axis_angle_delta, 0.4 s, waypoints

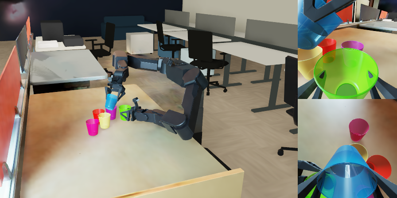R 582 8 177, 46 50 -73, 73 -68 -1, 73. L 508 30 87, 61 -79 -7, -79 -61 1, 69. Base. Camera 958 1645 783, -33 -88 -34, -94 35 0

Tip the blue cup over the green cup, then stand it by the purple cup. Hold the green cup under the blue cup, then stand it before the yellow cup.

right position: -1.0 -4.3 -0.1; rotation: -0.75 0.66 0.01 14.0; gripper: 6.6
left position: 0.2 0.1 -0.2; rotation: 0.45 -0.83 0.34 0.5; gripper: 6.2
base: 0.0 0.0 0.0
